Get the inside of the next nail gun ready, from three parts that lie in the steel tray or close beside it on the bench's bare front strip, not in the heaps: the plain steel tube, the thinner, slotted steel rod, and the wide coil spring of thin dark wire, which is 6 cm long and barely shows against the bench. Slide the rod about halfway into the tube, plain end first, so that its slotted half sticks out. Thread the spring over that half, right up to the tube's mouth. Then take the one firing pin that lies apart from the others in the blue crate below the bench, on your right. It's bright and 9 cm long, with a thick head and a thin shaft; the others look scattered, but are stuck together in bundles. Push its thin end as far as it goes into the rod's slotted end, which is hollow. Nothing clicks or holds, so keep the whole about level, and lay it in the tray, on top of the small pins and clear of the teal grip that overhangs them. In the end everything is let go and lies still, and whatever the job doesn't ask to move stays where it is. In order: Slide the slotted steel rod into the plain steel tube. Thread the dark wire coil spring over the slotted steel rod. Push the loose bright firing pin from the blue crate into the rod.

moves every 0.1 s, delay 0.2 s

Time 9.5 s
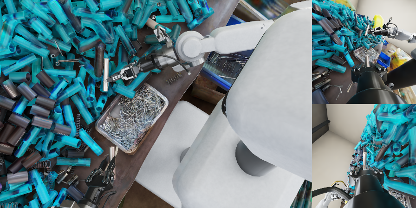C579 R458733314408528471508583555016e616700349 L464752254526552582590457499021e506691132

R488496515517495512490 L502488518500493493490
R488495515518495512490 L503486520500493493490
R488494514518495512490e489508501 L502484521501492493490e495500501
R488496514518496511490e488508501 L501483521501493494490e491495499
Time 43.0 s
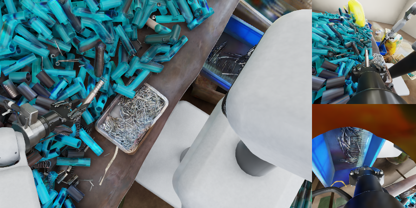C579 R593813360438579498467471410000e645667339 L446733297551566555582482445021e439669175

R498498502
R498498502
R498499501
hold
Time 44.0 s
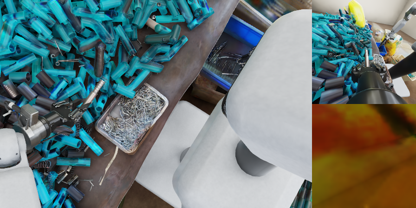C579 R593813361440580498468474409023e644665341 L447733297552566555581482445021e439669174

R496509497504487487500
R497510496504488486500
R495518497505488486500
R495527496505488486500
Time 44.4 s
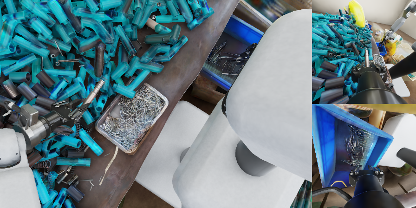C579 R593817361458591496480486403030e641664347 L447733297552566555581482445021e439669174

R495540497504491489500
R494549498503493492500
R499540500502496494500
R499526503501498497500
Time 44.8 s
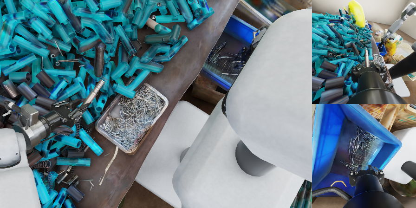C579 R592830359473596496493494400030e639671347 L447733297552566555581482445021e439669174

R502513503
R503506500
R503502499
R501501499
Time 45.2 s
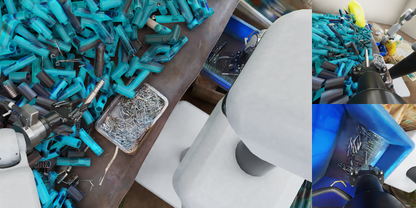C579 R591839360477597497496496400030e637681343 L447733297552566555581482445021e439669174

R501501498
R501501499
hold
hold
hold
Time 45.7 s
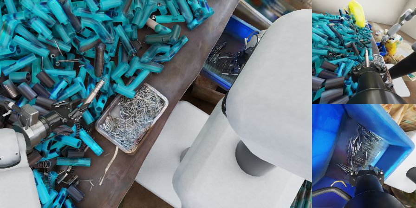C579 R591839360477597497496496400030e637682343 L447733297552566555581482445021e439669174

hold
R498510497500502499487
R496519495501503499487
R494521494501503500490
R496519497500503500500
R496516500e491514500
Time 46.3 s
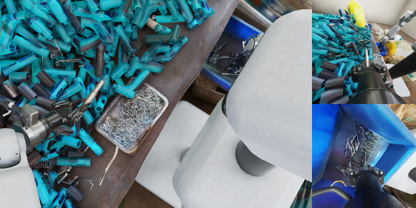C579 R590844358478597498493496400018e636687340 L447733297552566555581482445021e439669174

R497514500500502499500e491511503
R498510502
R498507501
R500504501
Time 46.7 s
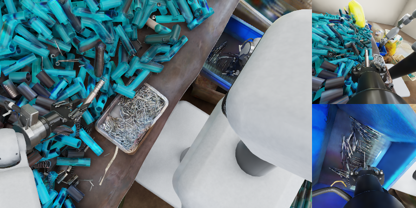C579 R589850357478598498490496401017e633692339 L447733297552566555581482445021e439669174

R499503500
R500502501
R499501500e497499506
R499501500e497498506
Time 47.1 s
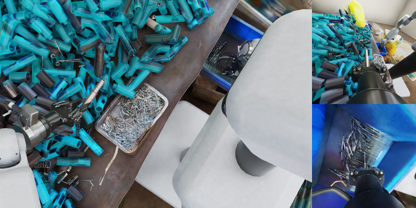C579 R589852357479598499490496401017e632694339 L447733297552566555581482445021e439669174

R499502500
R499502500
R499501500
hold
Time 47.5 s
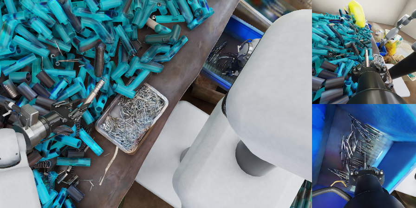C579 R589852357479598498490496401015e632694340 L447733297552566555581482445021e439669174

R500499500
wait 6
R499499500500500501485
R499498500500500501485
R500499500500500500492
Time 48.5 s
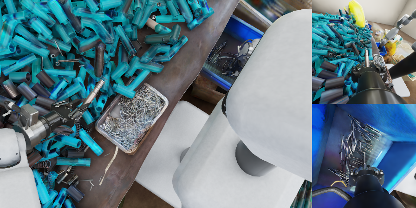C579 R589852357478598499490496401012e632694340 L447733297552566555581482445021e439669174

R499499501500500500494
R499500501501500500494
R500500501501500500494
hold
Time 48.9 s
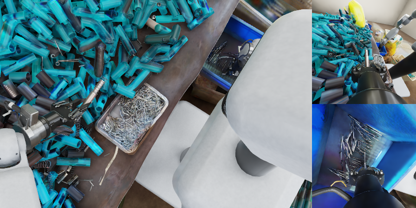C579 R589852357478598499490496401007e632693340 L447733297552566555581482445021e439669174

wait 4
R500494500
R500488500
R500474501
R498463501499501500494
